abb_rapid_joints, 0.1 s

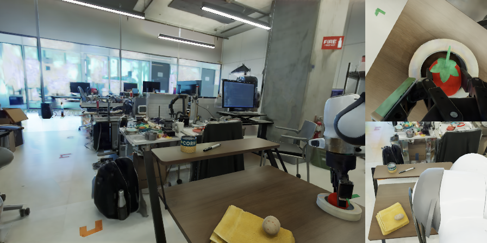R joints -17 42 0 -113 -13 150 -41, 541 -171 36, -12 -8 -99, -58 81 0, 46. Camera 277 547 371, 89 -42 -17, -42 -91 5
MoveAbsJ [-16.9,42.2,0.4,-113.4,-13.4,150.0,-40.6], vmax, fine, tool0;
g_MoveTo 45.6;

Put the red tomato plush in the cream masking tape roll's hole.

MoveAbsJ [-16.9,41.8,0.5,-113.6,-13.3,150.1,-40.3], vmax, fine, tool0;
g_MoveTo 5.4;
